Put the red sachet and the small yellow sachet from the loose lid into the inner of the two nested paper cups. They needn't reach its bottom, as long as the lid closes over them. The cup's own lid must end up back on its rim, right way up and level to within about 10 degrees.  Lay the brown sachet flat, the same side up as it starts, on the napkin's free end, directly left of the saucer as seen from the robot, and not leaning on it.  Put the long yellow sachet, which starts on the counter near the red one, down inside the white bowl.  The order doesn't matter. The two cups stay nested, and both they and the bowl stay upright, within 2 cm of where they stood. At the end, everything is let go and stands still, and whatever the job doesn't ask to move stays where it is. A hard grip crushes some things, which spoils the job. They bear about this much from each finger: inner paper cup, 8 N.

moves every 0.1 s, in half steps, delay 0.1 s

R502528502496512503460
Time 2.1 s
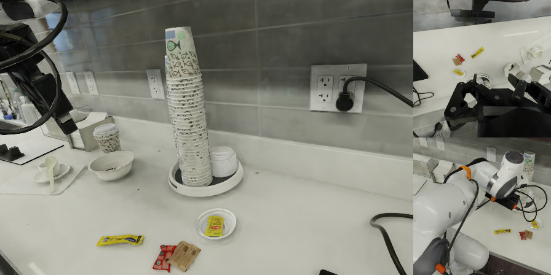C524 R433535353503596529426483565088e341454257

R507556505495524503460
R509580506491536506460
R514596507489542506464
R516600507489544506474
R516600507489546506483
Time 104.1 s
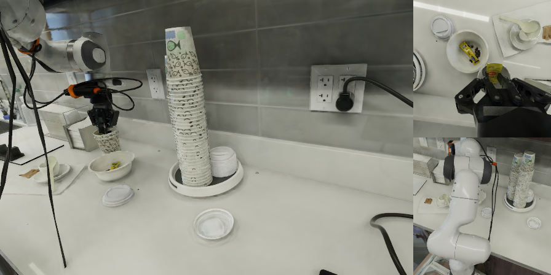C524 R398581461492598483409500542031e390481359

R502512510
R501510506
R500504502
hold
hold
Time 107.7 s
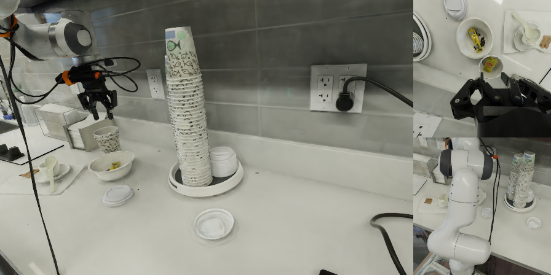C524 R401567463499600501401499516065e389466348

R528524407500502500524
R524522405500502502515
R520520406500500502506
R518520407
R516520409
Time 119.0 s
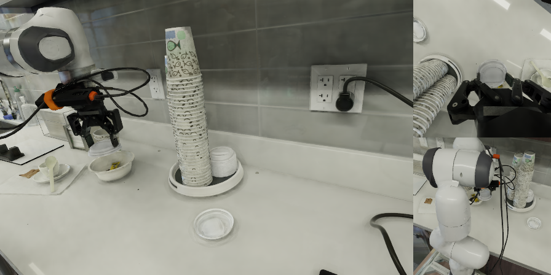C524 R419569411502600504401502515073e379444314

R465506599493504507490
R469512600493504505490
R473512599493504505490
R475512599493504504490
R475512599493504504490
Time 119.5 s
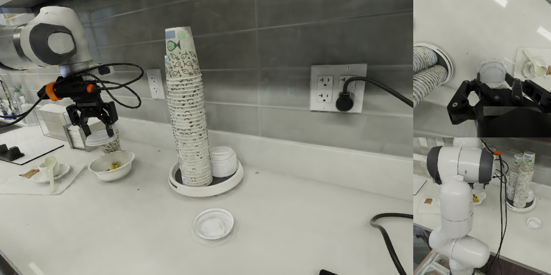C524 R412568426500600504401499516073e382448322

R475512599493504504490
R473512601493504504490
R475512601494504501490
R475514601494504501490
R475514599492504502490
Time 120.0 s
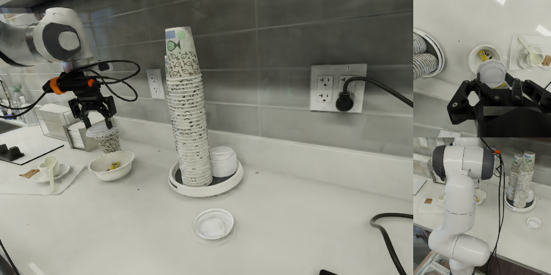C524 R405566442500600505401499515073e385453331

R486516572492504502490
R489518569492504502490
R492518563492504502490
R492516561494504501490
R495518548494504501490
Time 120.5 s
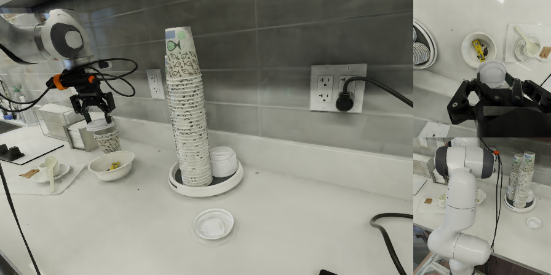C524 R401566452500600504401499515073e386457339

R496518544494504501490
R499518537492504502490
R501518535492504502490
R500518533492504502490
R502520530494506499490
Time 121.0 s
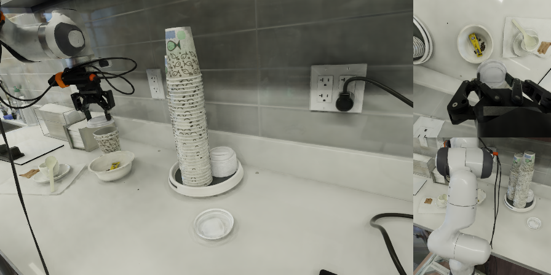C524 R399565459499600504401498515073e387461343

R502520528494506499490
R501520526494506499490
R503520524492504500490
R506522519492504500490
R509522515494504499490
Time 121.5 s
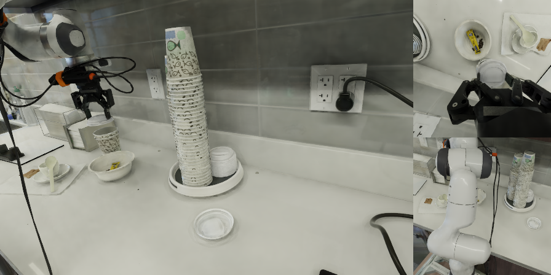C524 R397565462499600504401499515073e387463346

R512522510494504501490
R511522506494504499490
R511520506494504499490
R511520506494504499490
R509520506494504501490
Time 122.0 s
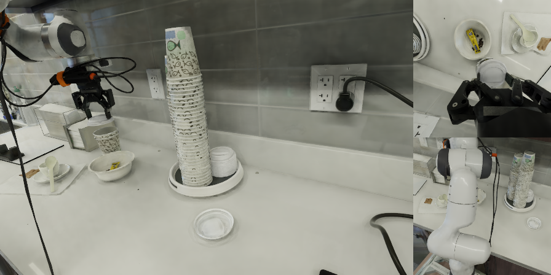C524 R398566463499600503401499515073e387465347

R507514505
R505508503
hold
R502496500
R500494498
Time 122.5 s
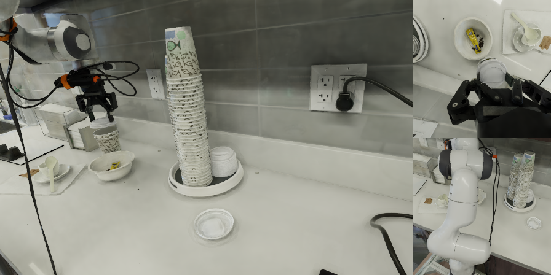C524 R398568464499600501401499517073e388467349

R499496496
R499498496
R499498494
R499498494
R499498494
R499498494
R499498494
R499510494
R499518494
R499526494
R500522498
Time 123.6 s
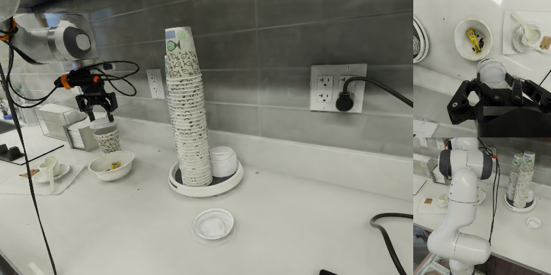C524 R398569463499600500401499517073e388467349

R500522502
R502524508
R502526510
R502530512
R503530514506500499490
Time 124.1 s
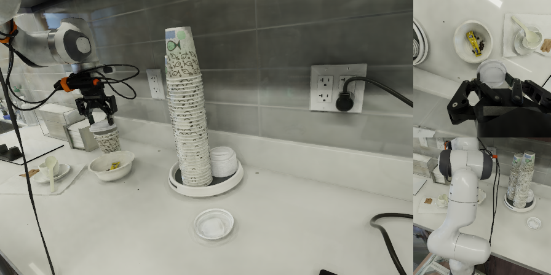C524 R398571461499600498401499517073e388467349

R501526516506500499490
R501520516506500499490
R502516518508502498490
R502512518508502498490
R501512516508502498490
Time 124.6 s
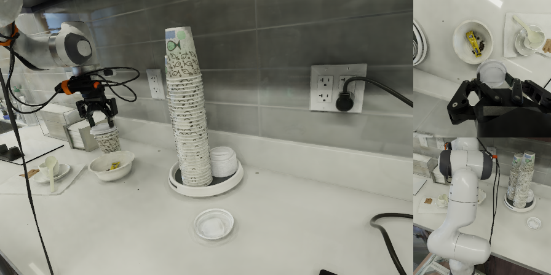C524 R398573462499600499401499517073e388468350

R502512512
R502508508
R501504504
hold
hold
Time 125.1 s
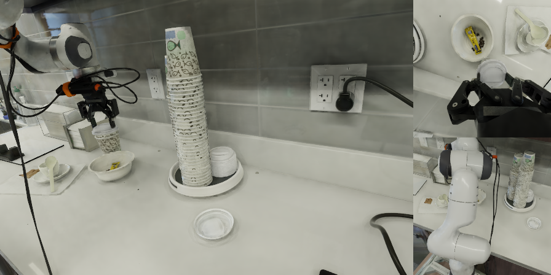C524 R399574463500600502402499517073e388468350

hold
hold
R498502500498498500516
R498502500498498500516
R498498500498500502516
R500494500498500502510
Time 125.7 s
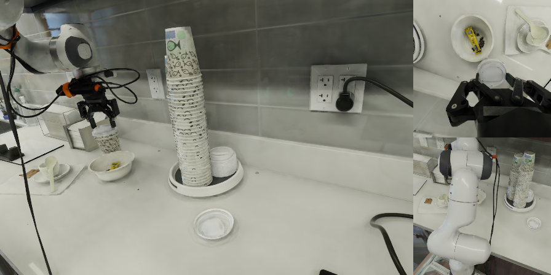C524 R398575463500600501401499517087e388468350

R502462502
R502432502
R502406502
R501388494
R496406491
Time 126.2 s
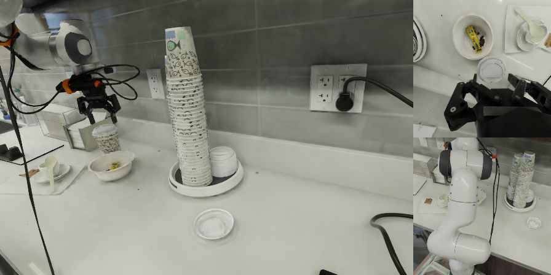C524 R400569465501600503402500518088e388467350

R491434487
R487462486497498505500
R487478486495498507500
R487484486495498507500
R489484488495498507500
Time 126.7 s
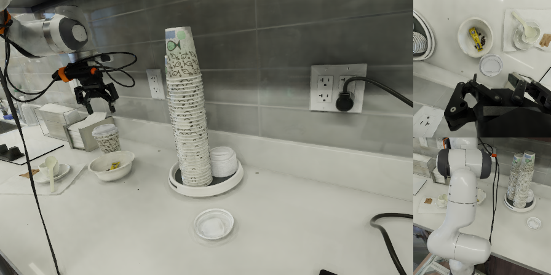C524 R400563465502600502402501518088e387465348

R490482490497498507500
R493482495
R497486496
R500492498
hold
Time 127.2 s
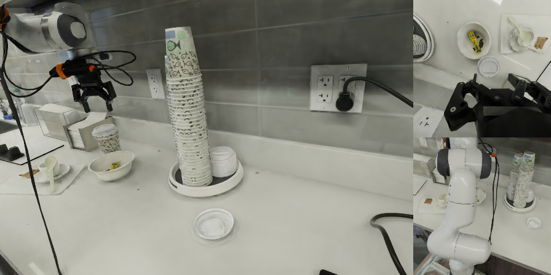C524 R398560463499600501401499517088e386464347

R502504500
R502506500
R500506500
R500506500
R498506500
R500506500
R500506500
R500504502
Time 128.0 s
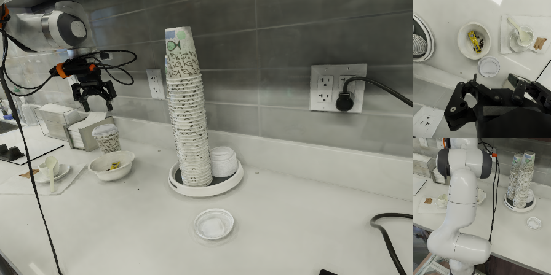C524 R398560463499600501401499517088e387464347

hold
R501502504
R501502504
R501500504
R501500504
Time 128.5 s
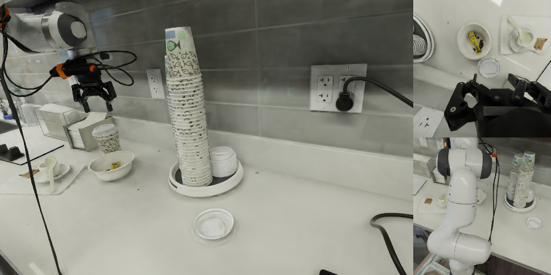C524 R398560463499600501401499517088e387464347

R501500504
R501500504
R501500504
R501500504
R501500504
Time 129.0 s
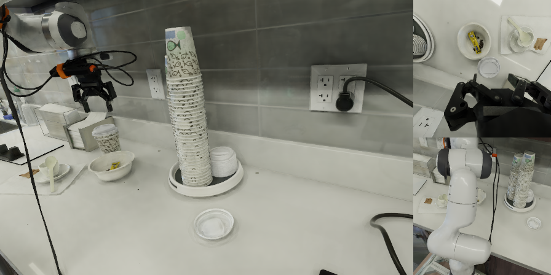C524 R398560463499600501401499517088e387464347

R501500504
R501500504
hold
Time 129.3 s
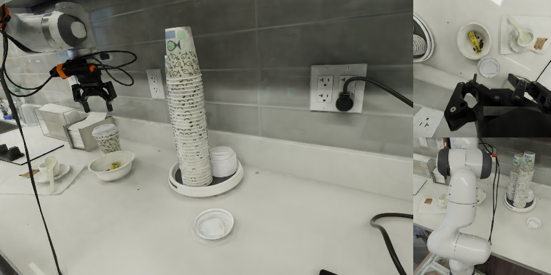C524 R398560463499600501401498517088e387464347

done
